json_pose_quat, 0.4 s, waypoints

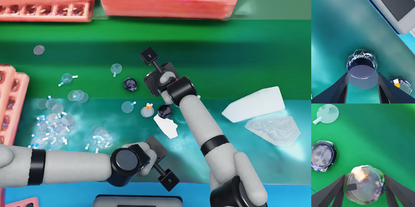R 613 -92 39, 47 40 -79, 65 -76 0, 52. L 333 -82 42, 0 0 -100, -69 72 0, 39. Camera 257 -121 794, 32 2 -95, 1 -100 -2
{"right": {"position": [0.613, -0.092, 0.039], "rotation": [0.113, -0.886, -0.328, -0.306], "gripper": 0.052}, "left": {"position": [0.333, -0.082, 0.042], "rotation": [0.002, -0.374, 0.928, -0.001], "gripper": 0.039}}

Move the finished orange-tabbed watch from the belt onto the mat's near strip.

{"right": {"position": [0.593, -0.097, 0.048], "rotation": [0.114, -0.888, -0.330, -0.300], "gripper": 0.041}, "left": {"position": [0.334, -0.079, 0.043], "rotation": [0.002, -0.381, 0.925, 0.003], "gripper": 0.033}}
